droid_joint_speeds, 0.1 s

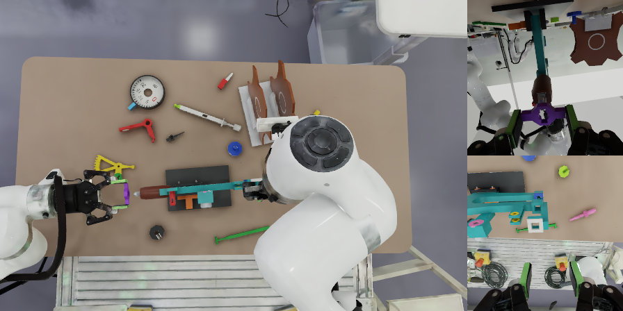R joints -7 7 41 -86 1 82 30, 452 -116 332, -20 -2 -98, 9 -100 0, 48. L joints 97 78 -82 -148 -18 143 -64, 448 238 142, 9 -100 -2, 100 9 0, 53. Camera 476 10 1020, 8 -6 -99, 0 -100 6

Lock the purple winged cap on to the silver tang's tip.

[0.00, 0.00, 0.00, 0.00, 0.00, 0.00, 0.00, 0.40, -0.04, 0.01, 0.00, 0.00, 0.00, 0.03, 0.00, 0.83]
